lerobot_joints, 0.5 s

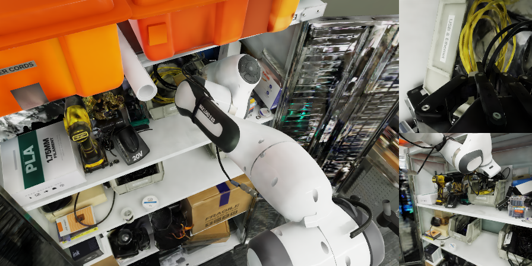R joints -8 19 4 -90 29 151 46, 817 -32 449, 70 22 -68, 64 23 73, 13. Camera 95 214 1150, 58 -24 -78, -37 -93 1
{"j1.pos": -7.6, "j2.pos": 18.8, "j3.pos": 4.1, "j4.pos": -90.1, "j5.pos": 29.0, "j6.pos": 151.2, "j7.pos": 46.2, "grip.pos": 15}

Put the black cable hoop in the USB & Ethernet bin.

{"j1.pos": -6.7, "j2.pos": 19.4, "j3.pos": 3.4, "j4.pos": -89.7, "j5.pos": 28.4, "j6.pos": 148.6, "j7.pos": 47.1, "grip.pos": 0}
